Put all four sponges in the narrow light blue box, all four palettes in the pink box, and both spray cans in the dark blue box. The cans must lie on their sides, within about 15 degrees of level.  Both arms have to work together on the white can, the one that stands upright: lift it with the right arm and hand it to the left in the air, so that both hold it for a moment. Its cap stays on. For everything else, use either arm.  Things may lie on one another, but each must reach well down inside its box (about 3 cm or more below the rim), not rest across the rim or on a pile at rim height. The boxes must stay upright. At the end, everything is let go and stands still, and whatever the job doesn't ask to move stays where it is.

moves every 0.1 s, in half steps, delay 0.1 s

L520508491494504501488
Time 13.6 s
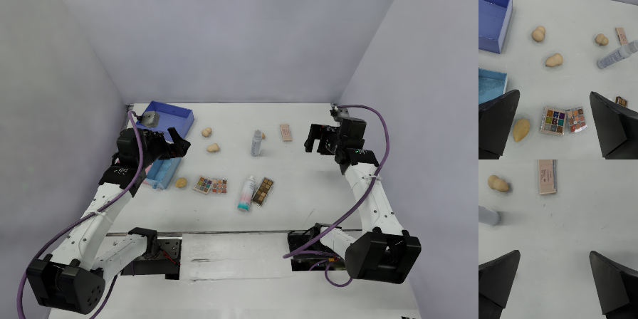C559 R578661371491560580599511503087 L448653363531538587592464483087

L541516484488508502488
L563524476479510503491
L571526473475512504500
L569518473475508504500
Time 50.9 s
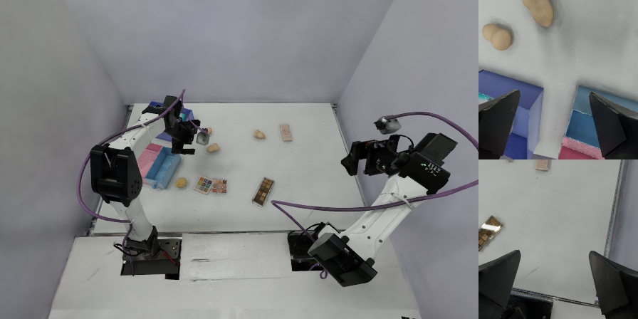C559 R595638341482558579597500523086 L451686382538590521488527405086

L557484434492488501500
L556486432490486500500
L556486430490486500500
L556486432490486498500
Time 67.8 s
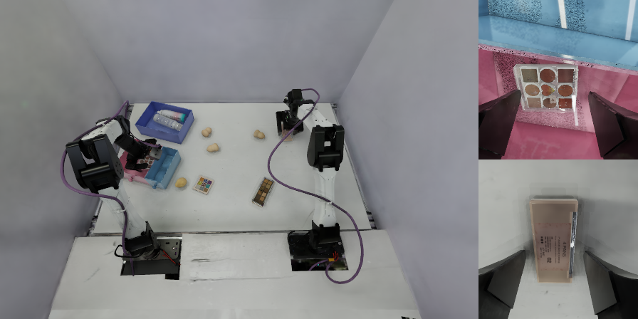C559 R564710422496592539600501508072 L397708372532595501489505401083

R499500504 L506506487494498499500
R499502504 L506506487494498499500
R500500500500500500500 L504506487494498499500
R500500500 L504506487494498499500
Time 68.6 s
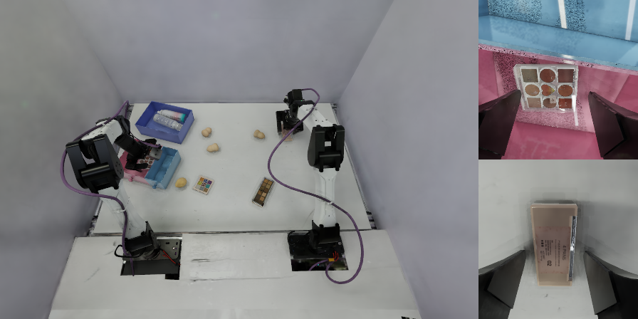C559 R564710423496591541600501508067 L397708372532595501489505401083

R500500498500500500460 L506506487494498499500
R500500498500500500460 L504506487494498499500
R500500498500500500460 L504506487494498499500
R500500498500500500460 L504506487494498499500
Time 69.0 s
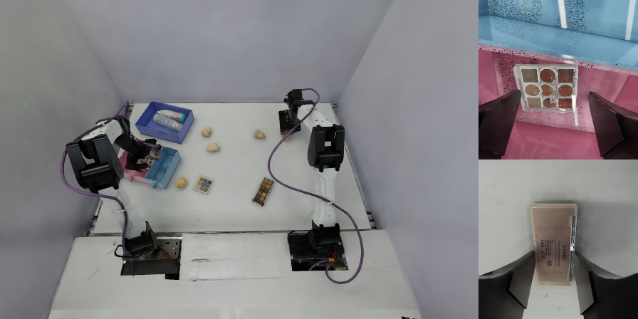C559 R564710423496591541600501508046 L397708372532595501489505401083

L504506487494498499500
L506506487494498499500
L504506487494498499500
L504506487494498499500
L506506489494498499500
L506506487494498499500
L504506487494498499500
L504506487494498499500
R500472498 L506478487494500499500
R500444498 L506452487494498499500
R488416486500502500490 L507408485494500499500
R474390475502504500490 L505366497
R460398469506508501490 L515354510510500504500
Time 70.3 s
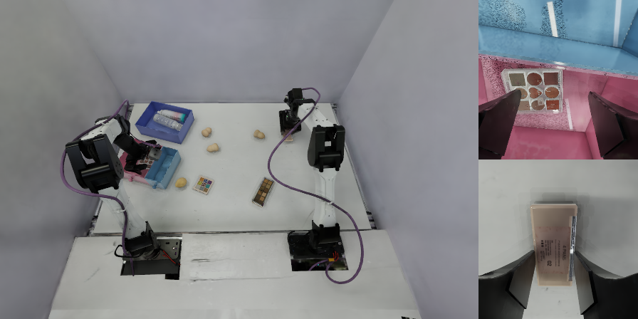C559 R564709421496593538600501507046 L399704367535594493489497401083

R447402463508510501490 L529358507513502504500
R449414465512510502490 L541378495512504504500
R450434457510514500490 L560396493513506504500
R449452451508516499490 L571414497517508505500
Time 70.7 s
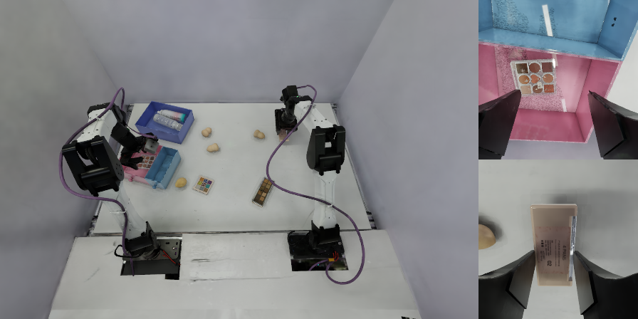C559 R556701414496593536600502505046 L402691365535593490488494401083

R443456452510520500490 L580434495519508505500
R436448459516520501490 L587452490520508503500
R435442463520520501490 L587466490518506503500
R437440465520522501490 L585472500522506502500
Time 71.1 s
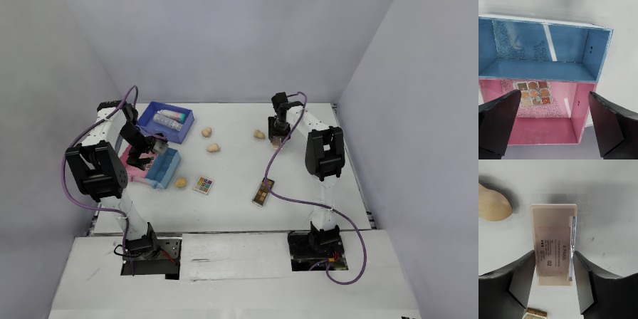C559 R547702402500595532600500499046 L414686360534593485481492402083

R439442466520522503490 L584472508526506500500
R439446466518524503490 L586472510527504498500
R437452461518524503490 L588472510529504499500
R438452459516524503490 L591472511529504497500
